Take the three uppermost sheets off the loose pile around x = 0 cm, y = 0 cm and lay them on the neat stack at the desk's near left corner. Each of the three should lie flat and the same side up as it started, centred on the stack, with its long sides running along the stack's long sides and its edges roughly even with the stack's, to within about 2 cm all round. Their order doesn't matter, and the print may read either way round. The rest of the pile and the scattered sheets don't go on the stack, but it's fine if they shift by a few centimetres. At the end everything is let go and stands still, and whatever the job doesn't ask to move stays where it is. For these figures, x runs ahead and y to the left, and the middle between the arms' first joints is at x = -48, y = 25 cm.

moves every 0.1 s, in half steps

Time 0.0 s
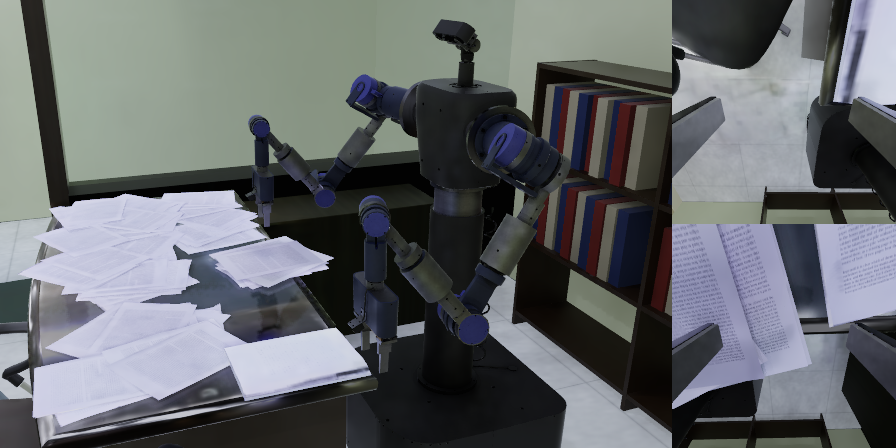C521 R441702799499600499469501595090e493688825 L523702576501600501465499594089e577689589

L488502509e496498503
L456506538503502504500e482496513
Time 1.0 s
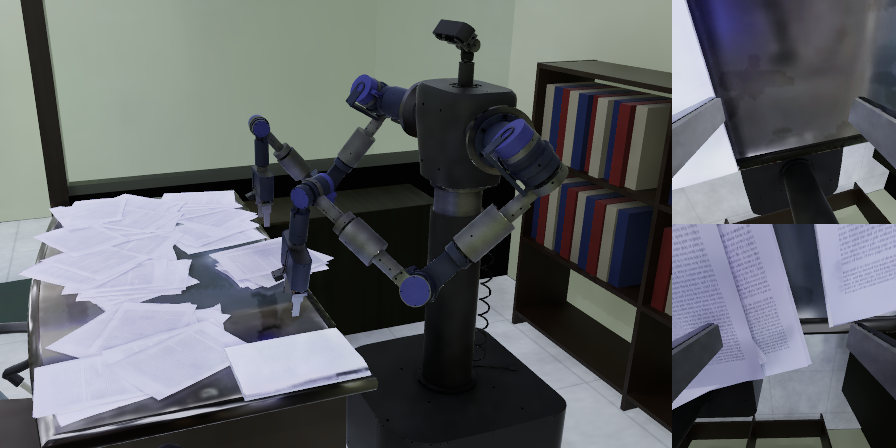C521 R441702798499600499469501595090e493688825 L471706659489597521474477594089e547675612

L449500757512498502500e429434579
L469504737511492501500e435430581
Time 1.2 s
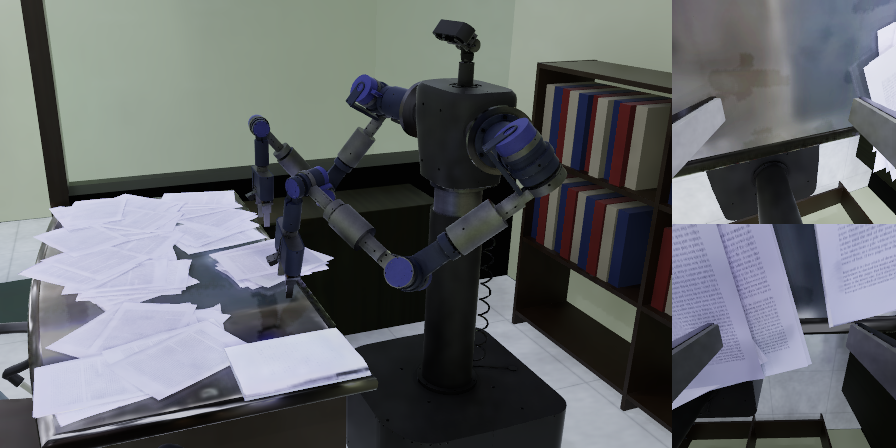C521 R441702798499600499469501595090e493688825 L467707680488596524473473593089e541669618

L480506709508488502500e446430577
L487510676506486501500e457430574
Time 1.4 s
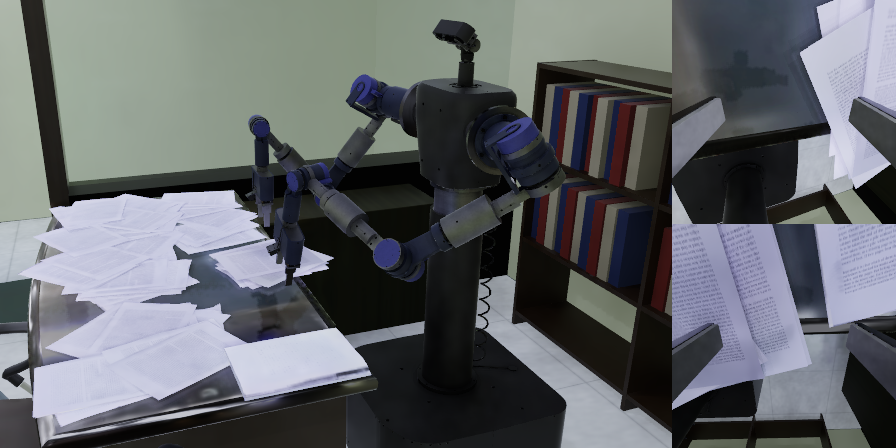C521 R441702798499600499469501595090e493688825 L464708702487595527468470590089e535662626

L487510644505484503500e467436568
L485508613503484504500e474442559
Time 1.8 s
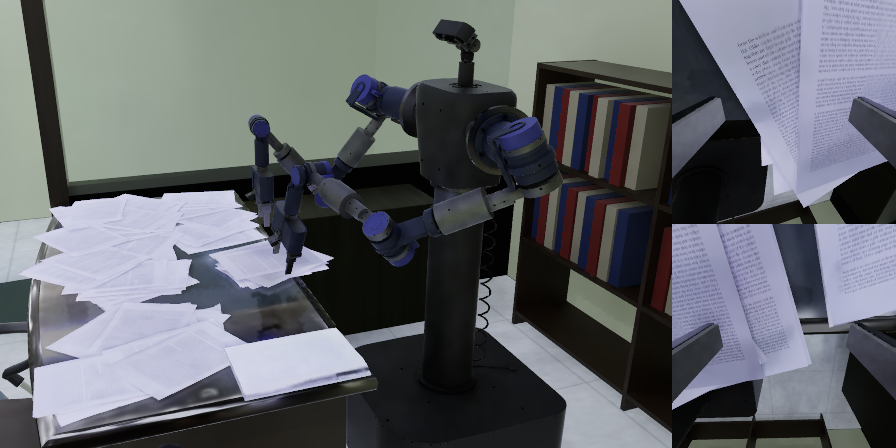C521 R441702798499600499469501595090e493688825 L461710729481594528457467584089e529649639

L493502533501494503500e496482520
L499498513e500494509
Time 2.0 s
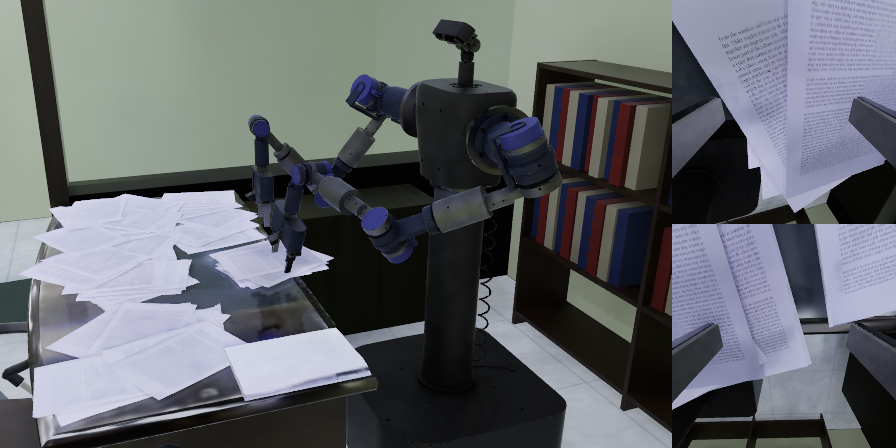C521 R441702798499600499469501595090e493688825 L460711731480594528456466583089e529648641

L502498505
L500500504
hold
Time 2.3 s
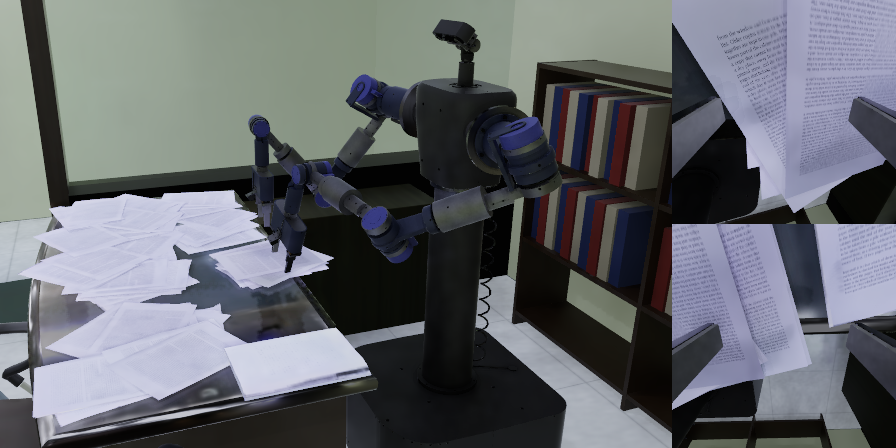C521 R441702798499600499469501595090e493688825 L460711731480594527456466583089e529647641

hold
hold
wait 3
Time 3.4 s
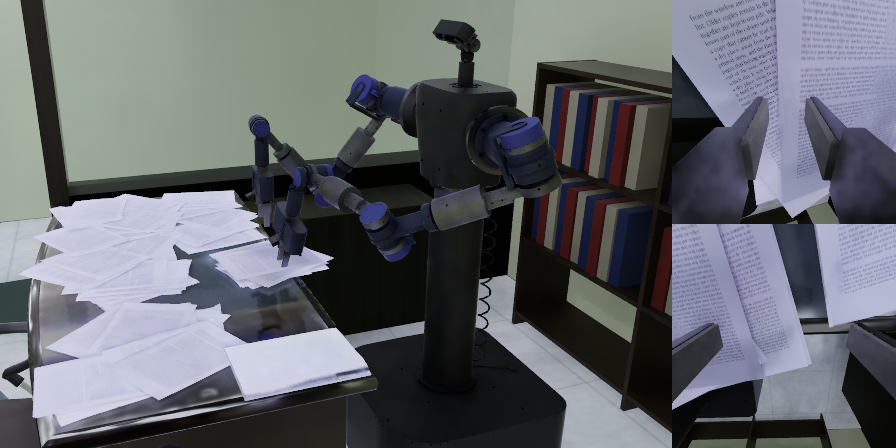C521 R441702798499600499469501595090e493688825 L460714734480594528457466584025e528645642

L498510508
L499512506
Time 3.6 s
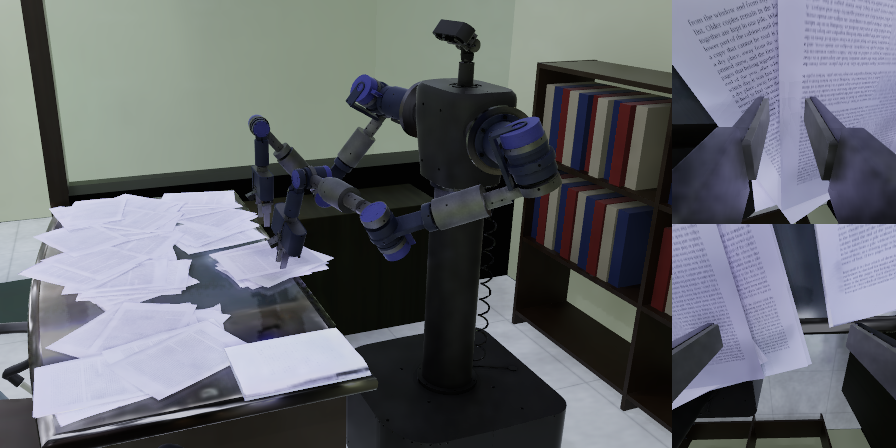C521 R441702798499600499469501595090e493688825 L460714734480594528456466583025e528645643

L500518509e495488502
L496524507e494484503
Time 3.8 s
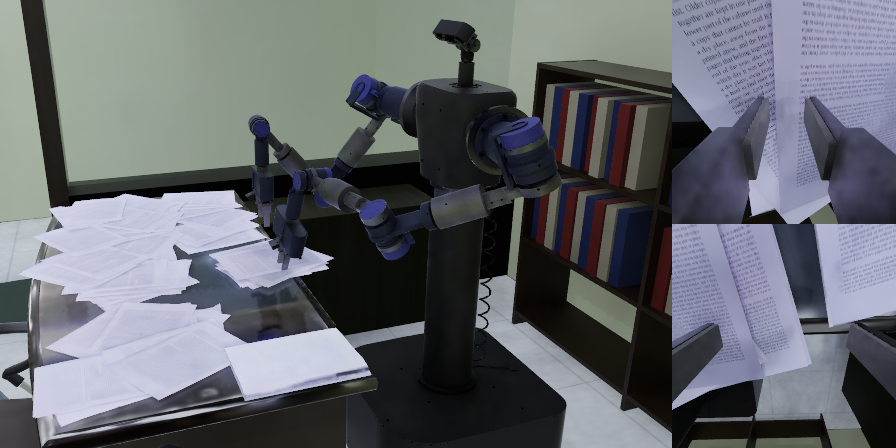C521 R441702798499600499469501595090e493688825 L460717737481594528457466584024e528643644

L494520503
L496510503500500500475
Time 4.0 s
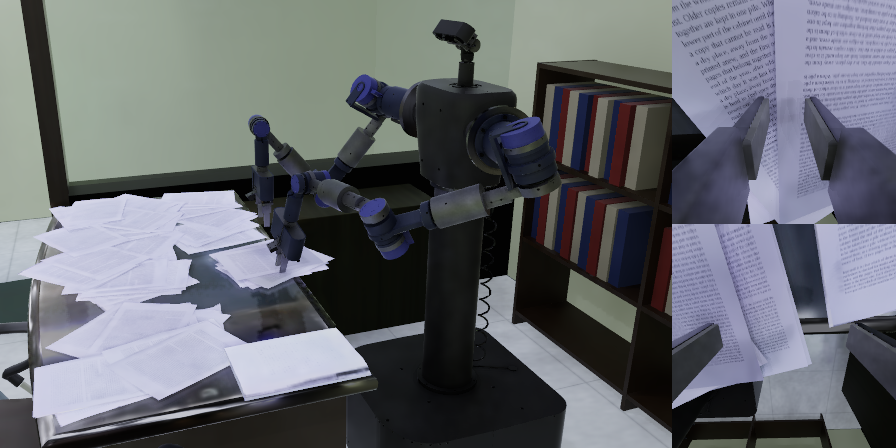C521 R441702798499600499469501595090e493688825 L459719736480594528456466583017e527643644

L499502502500502500475
L502500501500502500491
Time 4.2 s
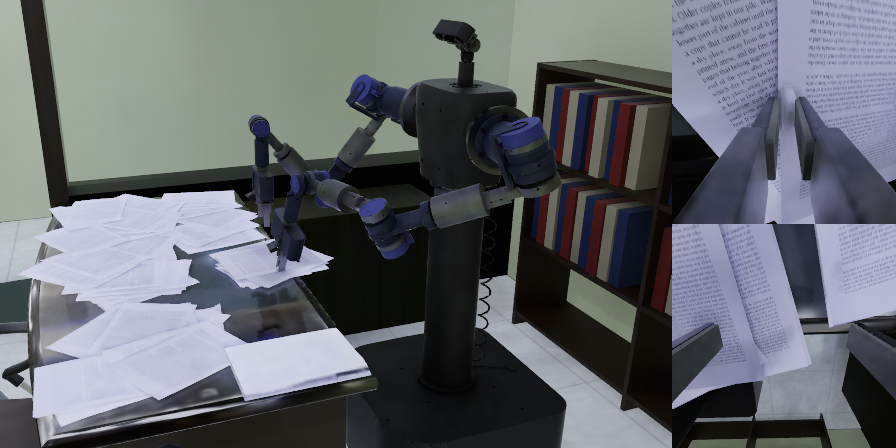C521 R441702798499600499469501595090e493688825 L459719736480594528457466584010e527643645

L500500500500500500491
L500500500500500500491
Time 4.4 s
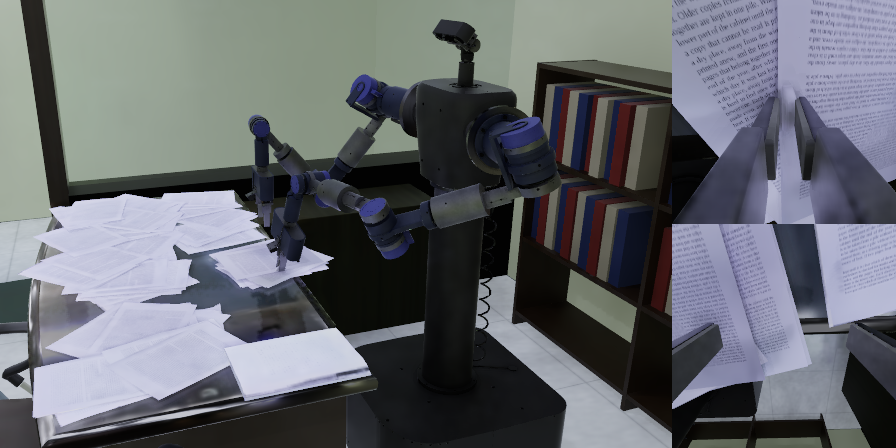C521 R441702798499600499469501595090e493688825 L459719736480594528457466584010e527643645

L501472498
L502444497
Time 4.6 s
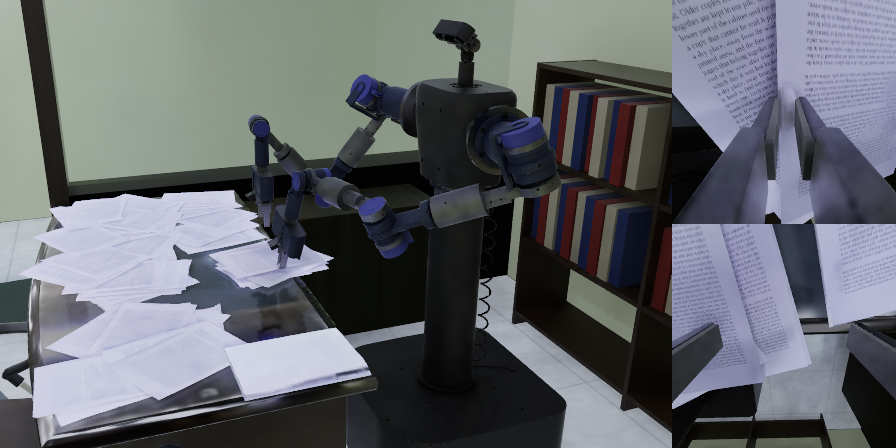C521 R441702798499600499469501595090e493688825 L460715737480594528458466584010e527641644

L504438493
L502442488e475462468
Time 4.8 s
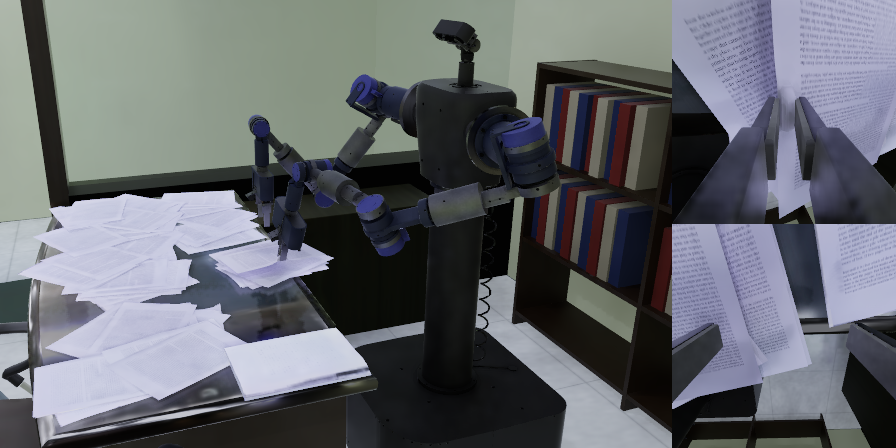C521 R441702798499600499469501595090e493688825 L460710736480594528458466584010e525640642

L503444486e475456468
L502442485
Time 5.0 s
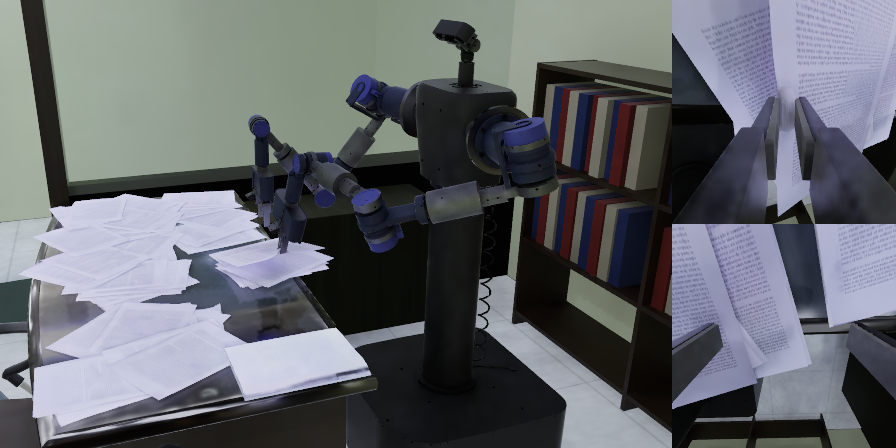C521 R441702798499600499469501595090e493688825 L461703735481594529457466584010e522635639

L502468492
L501492498
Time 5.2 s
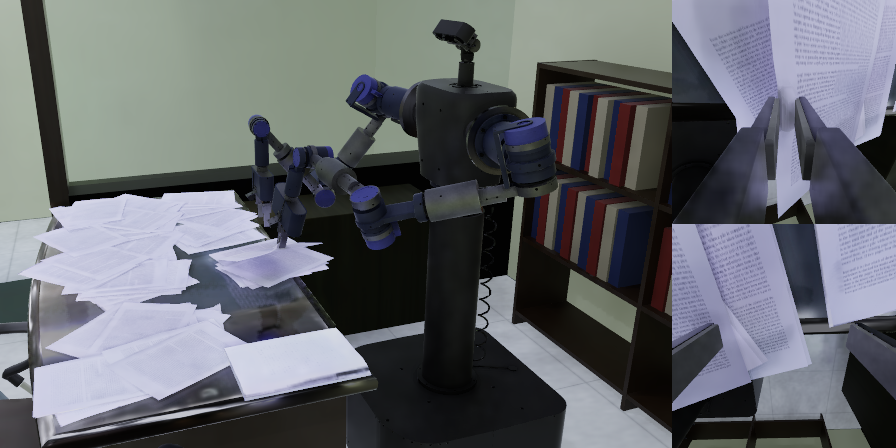C521 R441702798499600499469501595090e493688825 L460699734480594528458466584010e521632638

hold
hold
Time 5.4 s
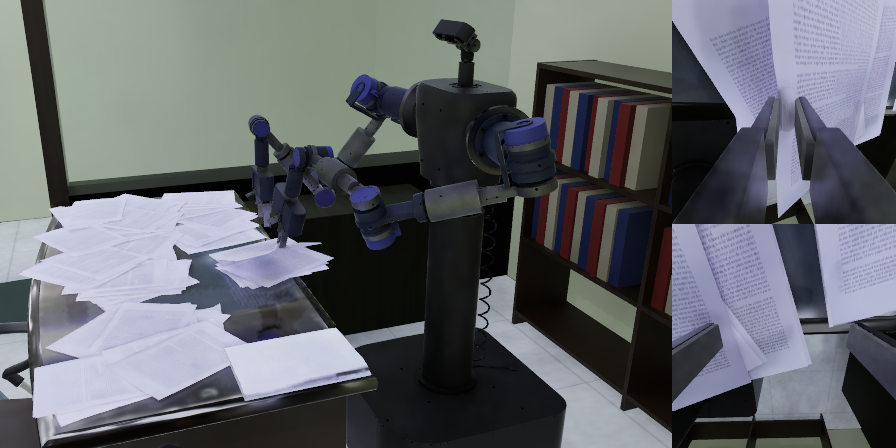C521 R441702798499600499469501595090e493688825 L460698734480594528458465584010e521632637

hold
L499500493e501506494
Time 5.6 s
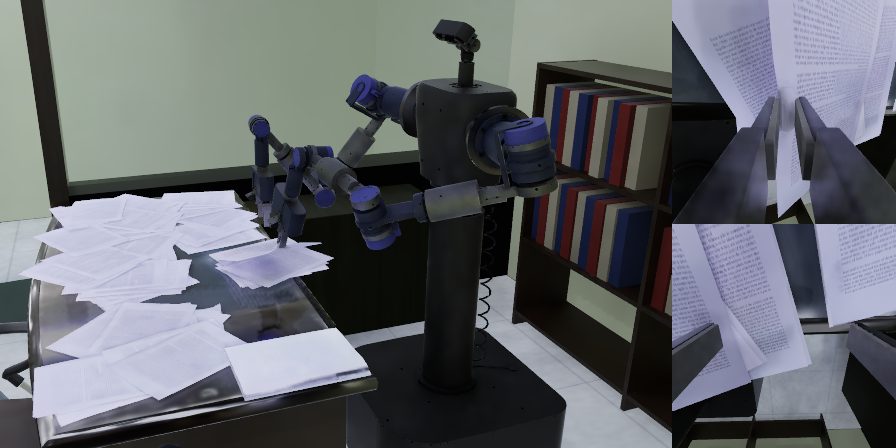C521 R441702798499600499469501595090e493688825 L461699734480594528458466584010e521633637

L499502477501504498491e503518483
L497504452499508497491e505532466
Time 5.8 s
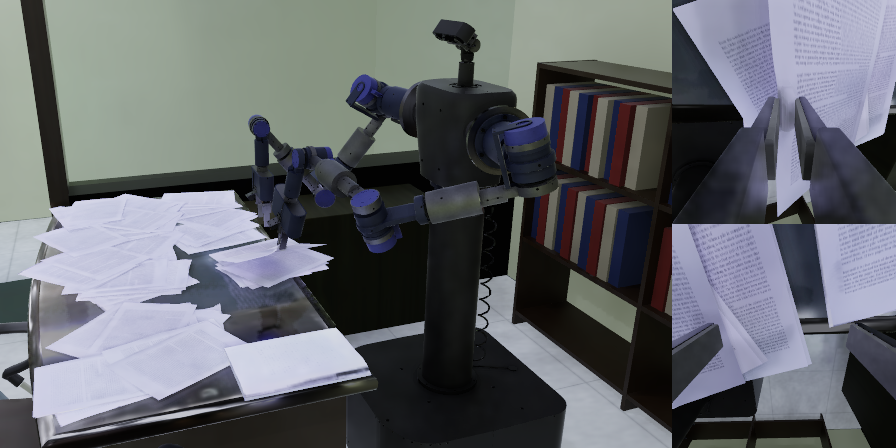C521 R441702798499600499469501595090e493688825 L461699730481594529459466585010e522635635

L494506424497512498491e511546451
L493506398498514499491e517560436
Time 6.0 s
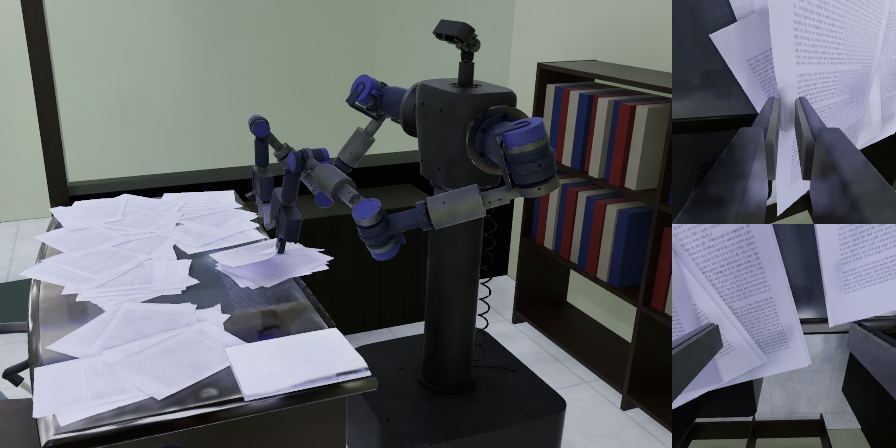C521 R441702798499600499469501595090e493688825 L460699721483594529464467587010e523641629

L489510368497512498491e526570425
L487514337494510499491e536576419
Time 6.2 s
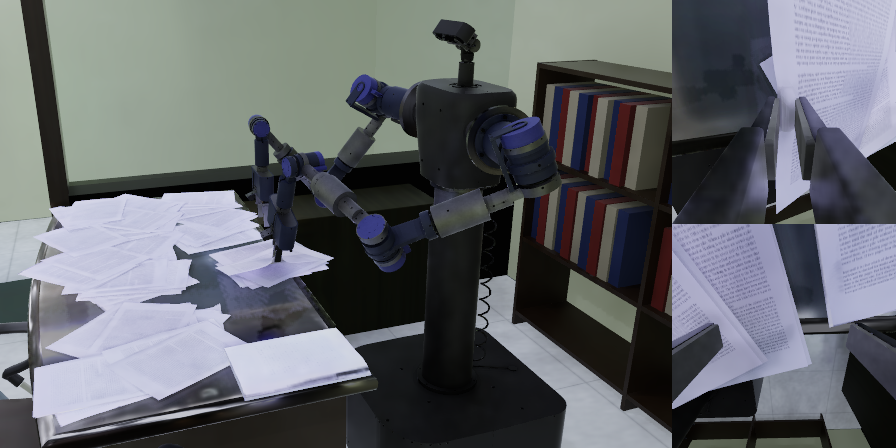C521 R441702798499600499469501595090e493688825 L459700706485595528469469590005e526648621

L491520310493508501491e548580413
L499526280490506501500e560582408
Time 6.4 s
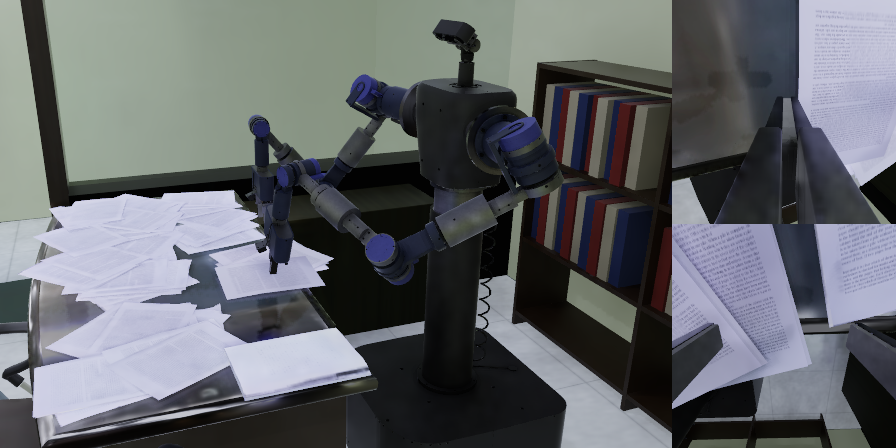C521 R441702798499600499469501595090e493688825 L458701690485595526472471591000e530655614

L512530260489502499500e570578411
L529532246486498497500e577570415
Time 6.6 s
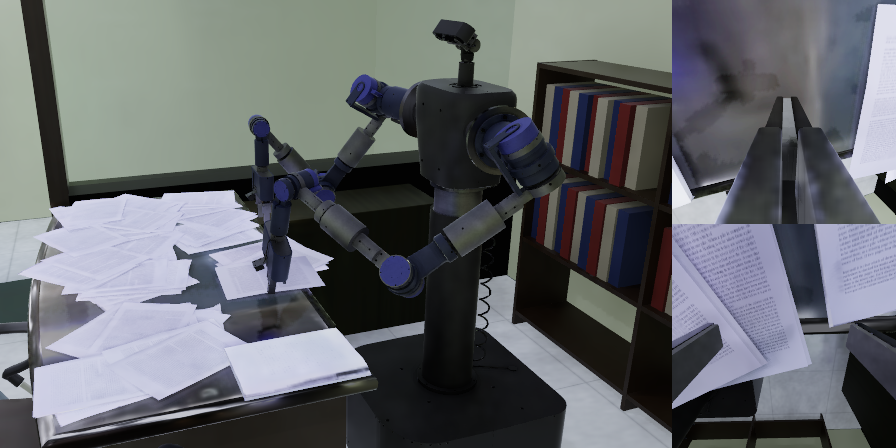C521 R441702798499600499469501595090e493688825 L459705657486597521474476594000e538664604

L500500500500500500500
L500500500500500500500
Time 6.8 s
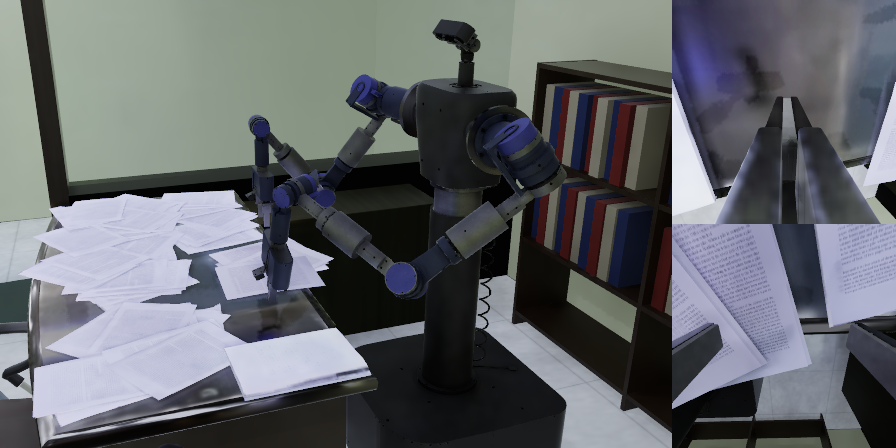C521 R441702798499600499469501595090e493688825 L460705656486597520474476594000e541667603

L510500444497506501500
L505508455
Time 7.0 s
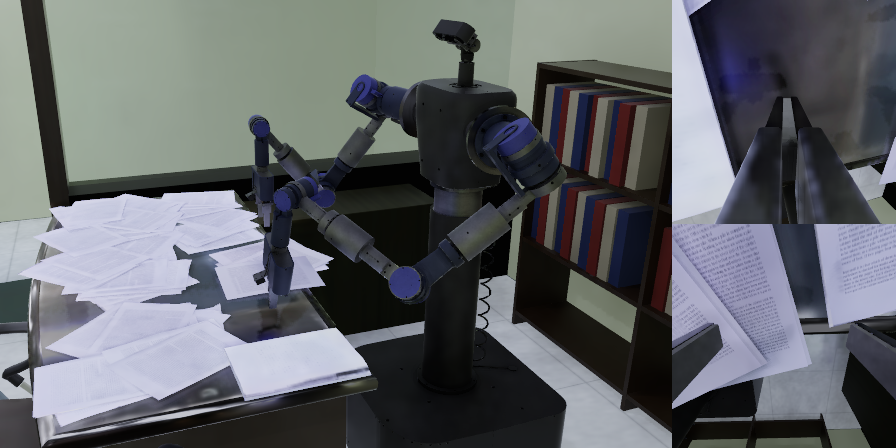C521 R441702798499600499469501595090e493688825 L461707648487597519473478594000e542668600

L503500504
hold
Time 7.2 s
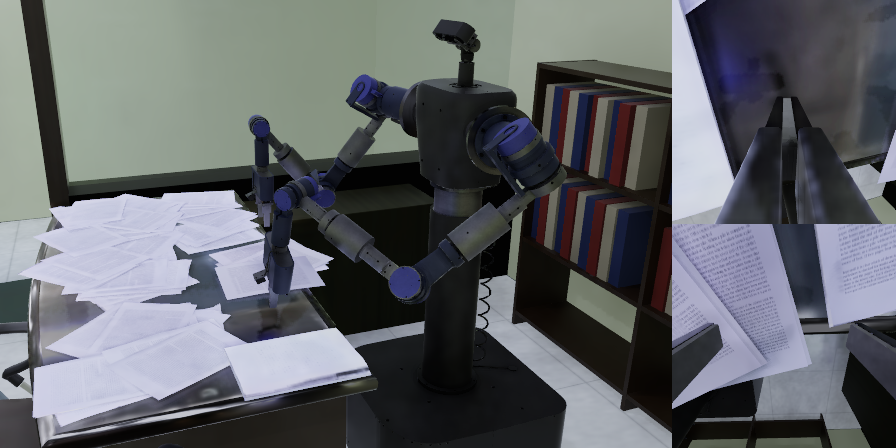C521 R441702798499600499469501595090e493688825 L461706649487597519473478594000e542668600

hold
hold
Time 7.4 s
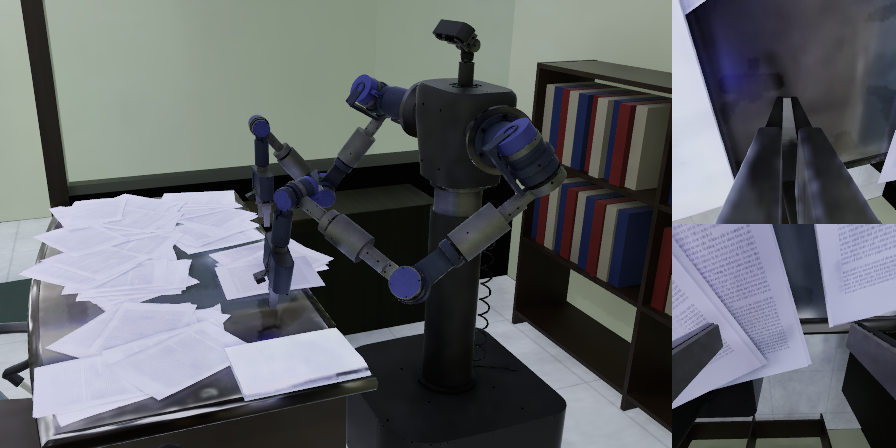C521 R441702798499600499469501595090e493688825 L461706649487597519473478594000e542668600

hold
hold
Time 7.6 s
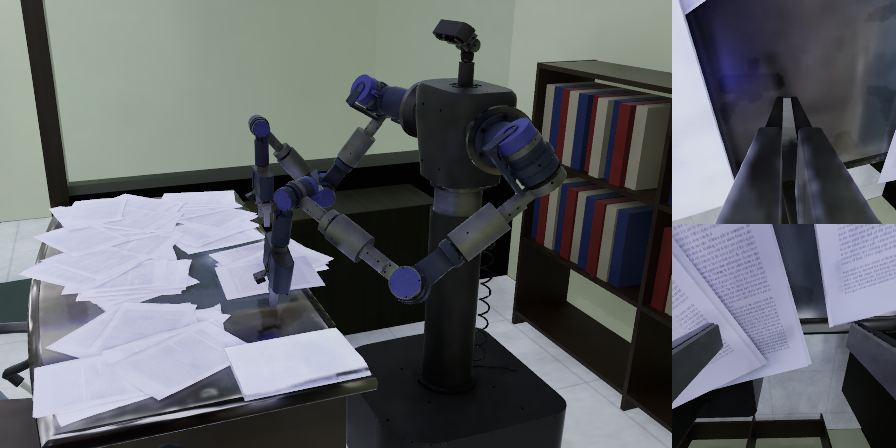C521 R441702798499600499469501595090e493688825 L461706649487597519473478594000e542668600

hold
hold
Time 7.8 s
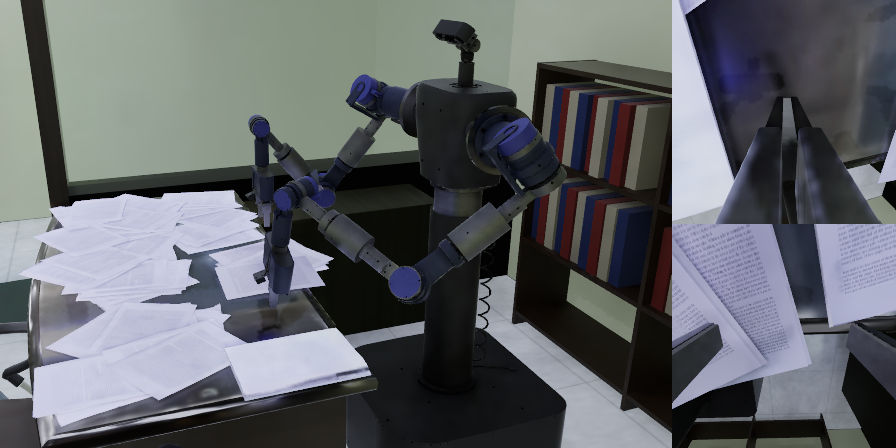C521 R441702798499600499469501595090e493688825 L461706649487597519473478594000e542668600

hold
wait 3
L499504522499500497500e491494511
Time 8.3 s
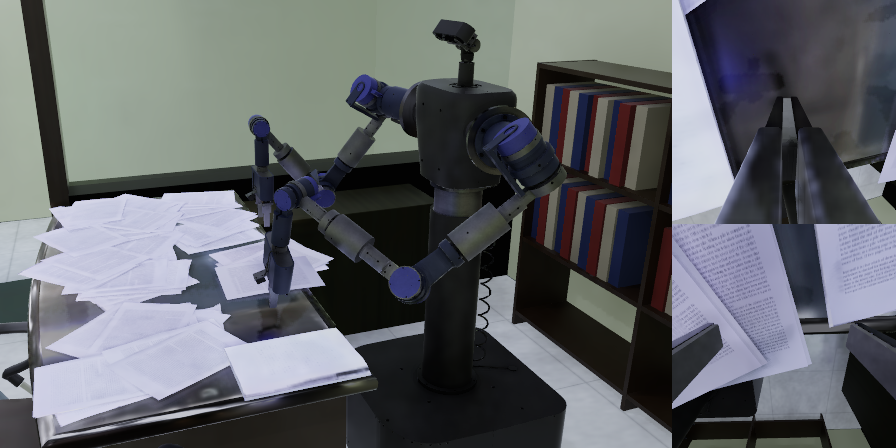C521 R441702798499600499469501595090e493688825 L461707650487597519473478594000e541667601

L499514580499504493500e472480542
L505524644498506487500e453460577
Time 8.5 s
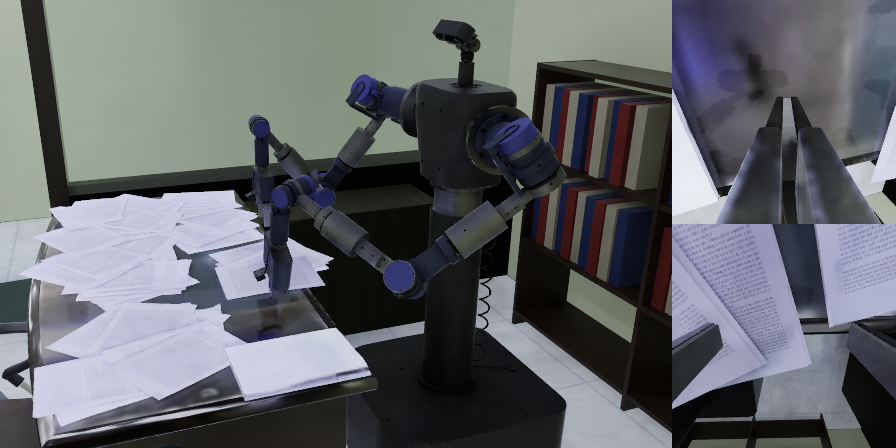C521 R441702798499600499469501595090e493688825 L461709661491598519474480594000e538664606

L512530680494506483500e442440605
L515528680488504484500e444424622
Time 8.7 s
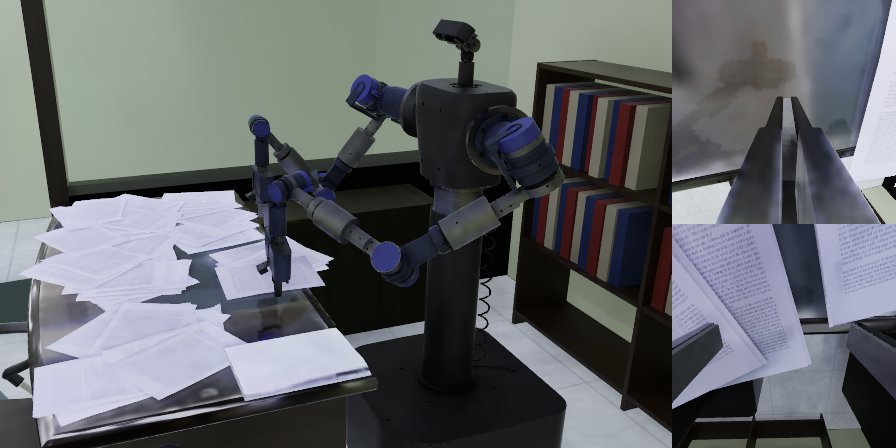C521 R441702798499600499469501595090e493688825 L463713680498599516474484595000e532657618

L516522657484498491500e456420624
L509510624483494497500e471424614
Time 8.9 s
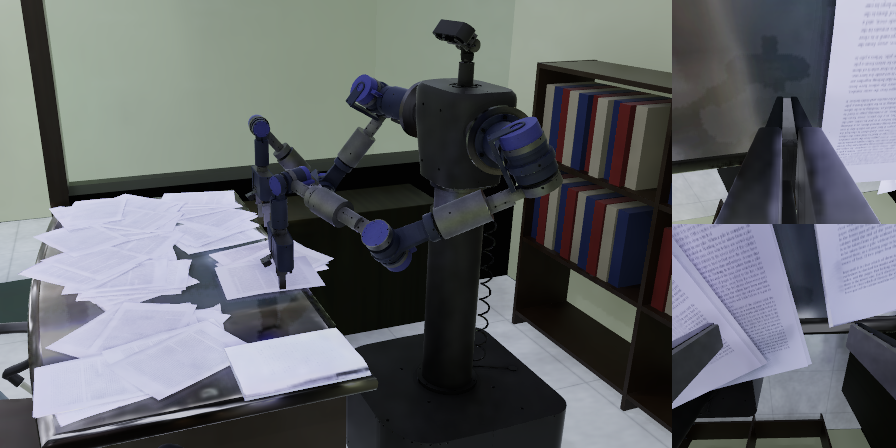C521 R441702798499600499469501595090e493688825 L464715693501599511473489596000e528651628

L501502585484492500500e483434593
L497498546490494501500e493458558
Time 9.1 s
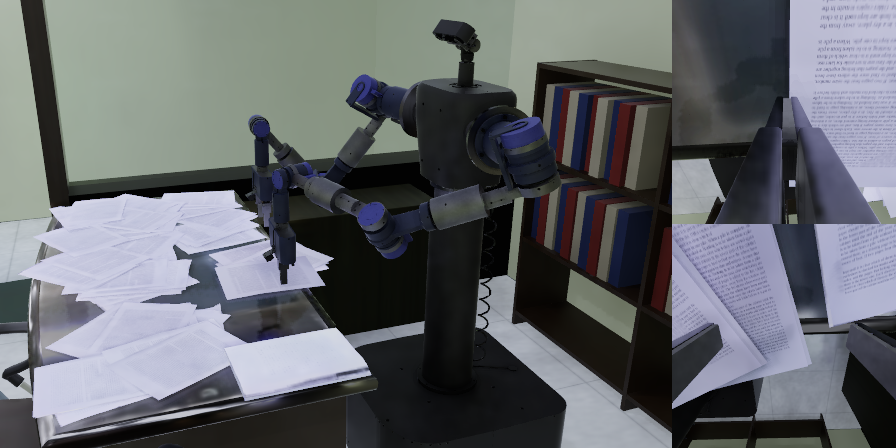C521 R441702798499600499469501595090e493688825 L464715704500600505469496595000e526643639

L497496517e498486520
hold
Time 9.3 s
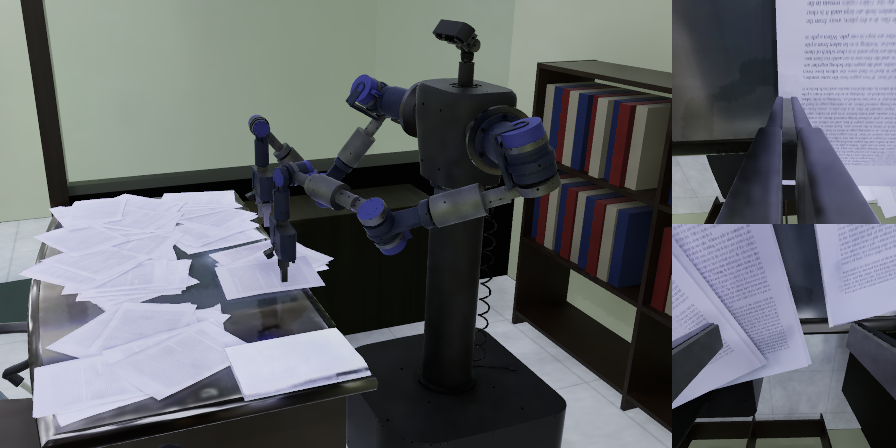C521 R441702798499600499469501595090e493688825 L464715706500600504469496595000e526642642

hold
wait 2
L497508496499500502519
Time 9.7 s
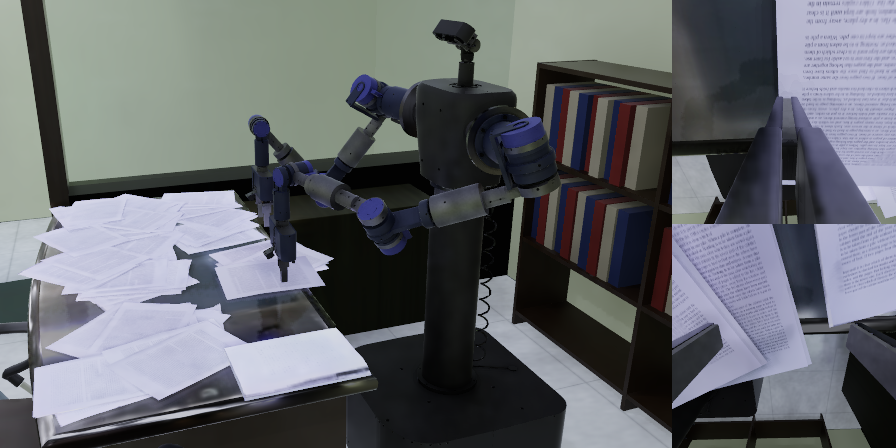C521 R441702798499600499469501595090e493688825 L464715705500600504469496595006e526642641

L495516493499500502519
L496518495500500500507
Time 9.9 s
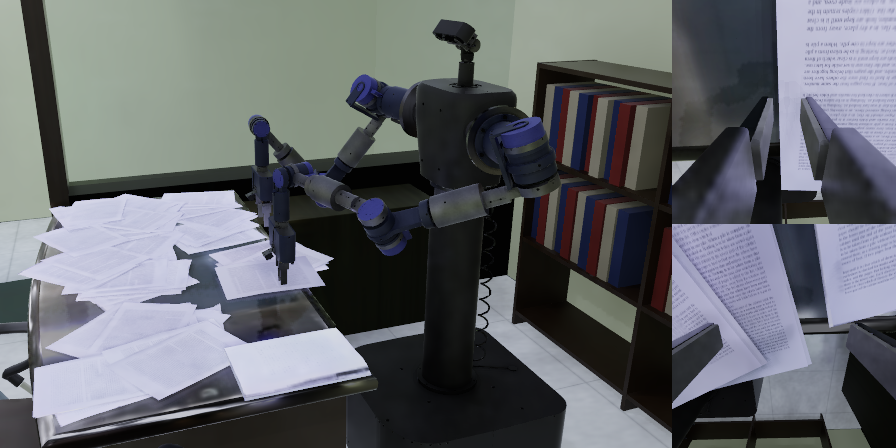C521 R441702798499600499469501595090e493688825 L463716705499600504469496595019e526642641

L498518499e494492494
L499520502e494490494
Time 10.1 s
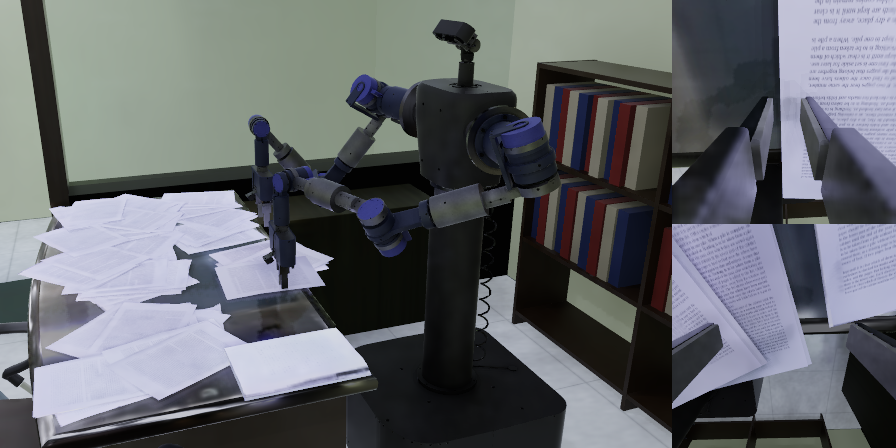C521 R441702798499600499469501595090e493688825 L464719705500600504469496595019e526642641

L501526498
L500514500500500500481
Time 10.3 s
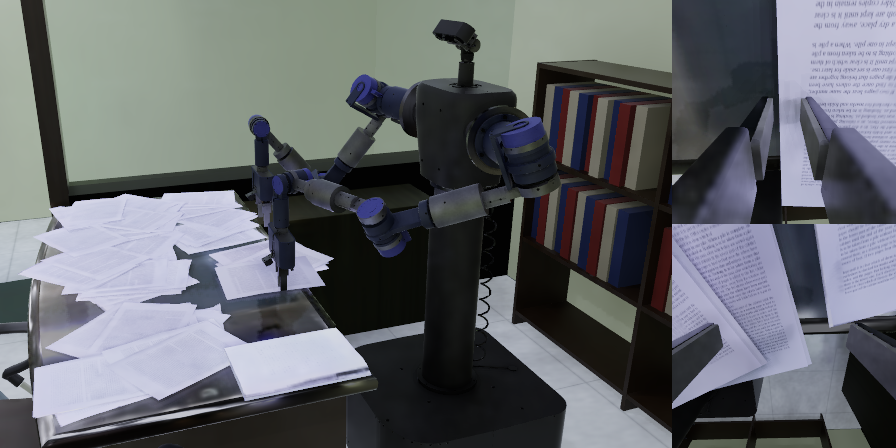C521 R441702798499600499469501595090e493688825 L463721705499600504469496595014e526641641

L500504500500500500481
L500500500500500500491
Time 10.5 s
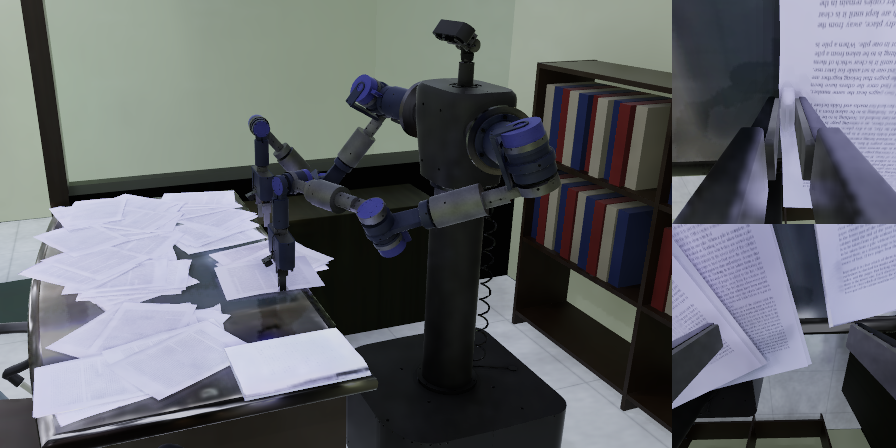C521 R441702798499600499469501595090e493688825 L463721705499600504468496595010e526642641

L500500500500502500491
L500500500500502500491
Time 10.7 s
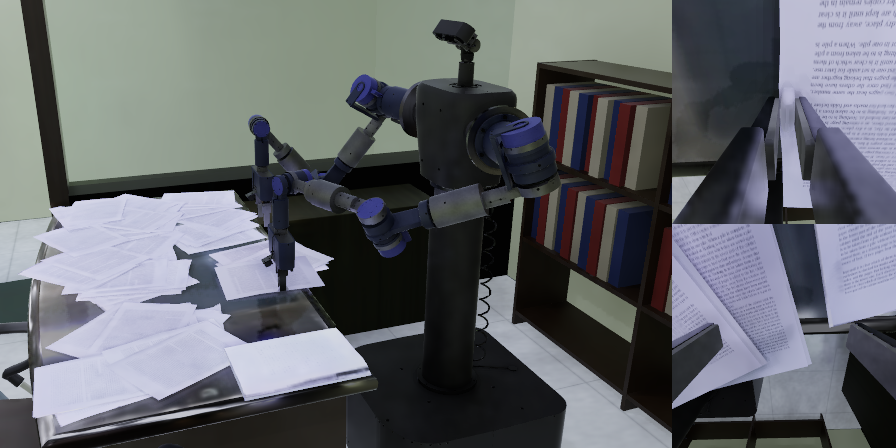C521 R441702798499600499469501595090e493688825 L463721705499600503469496595010e526642641

L501472498
L502444497
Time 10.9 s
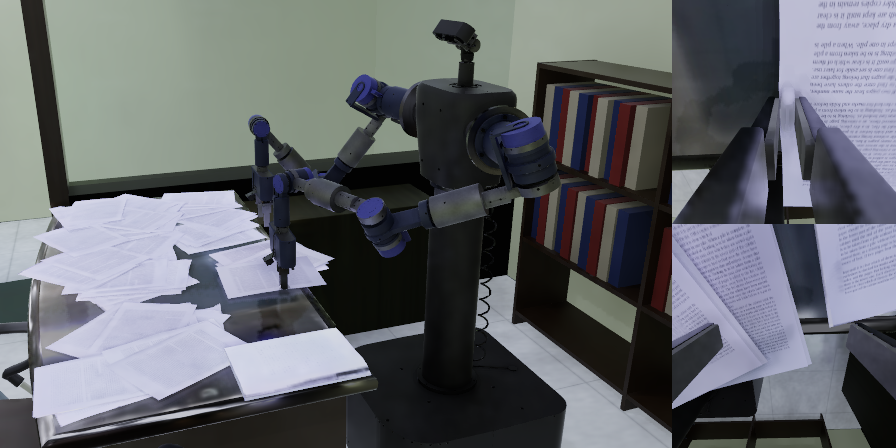C521 R441702798499600499469501595090e493688825 L464718705500600503469497595010e525641640

L500438491
L501442487e479466468
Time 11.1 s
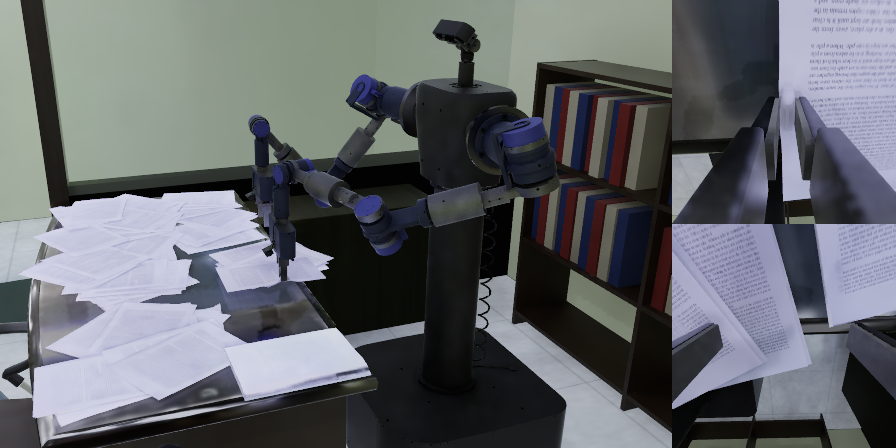C521 R441702798499600499469501595090e493688825 L464711704500600504469497595010e523638638

L502442488e477462467
L502442488
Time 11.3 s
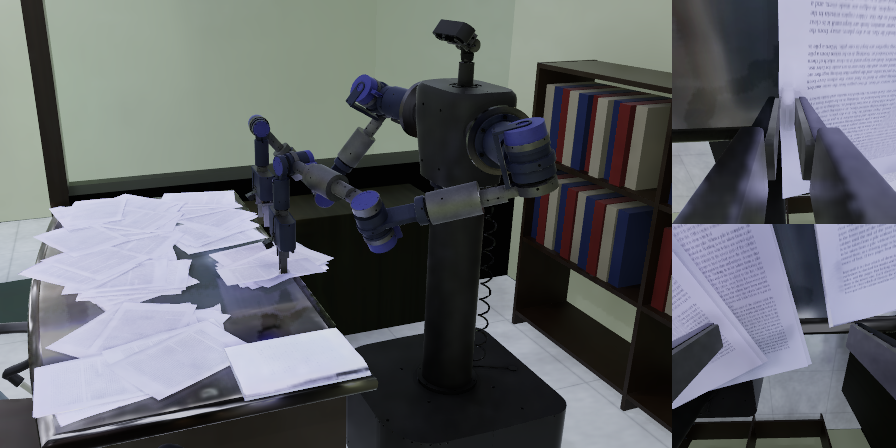C521 R441702798499600499469501595090e493688825 L464705702500600503469497595010e521634634

L499466493
L499492497
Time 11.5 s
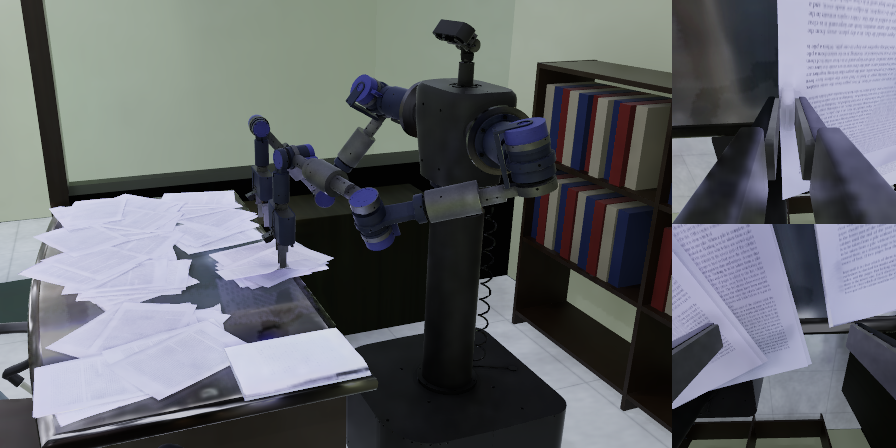C521 R441702798499600499469501595090e493688825 L464701702499600503470496595010e520633634

hold
hold
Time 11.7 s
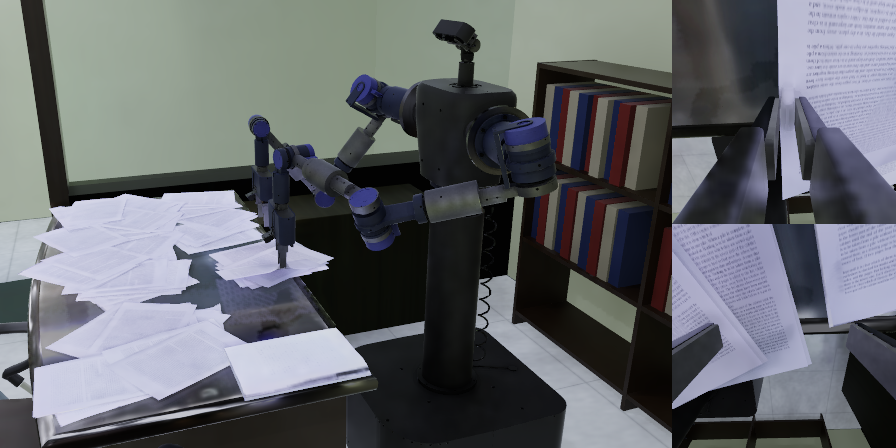C521 R441702798499600499469501595090e493688825 L464701702499600503470496595010e520633633

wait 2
L503502495e501506494
L504504480504504497491e504520480
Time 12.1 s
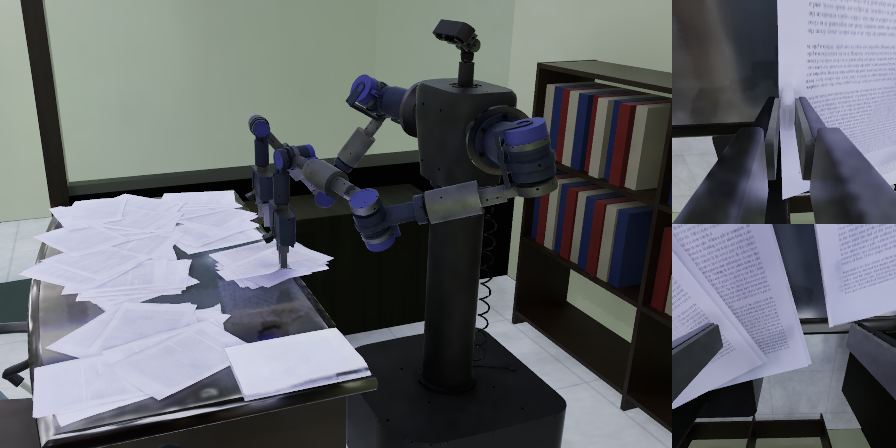C521 R441702798499600499469501595090e493688825 L464702701499600503470497595010e520633633

L507506458506508497491e510540462
L510508432507512495491e517556445
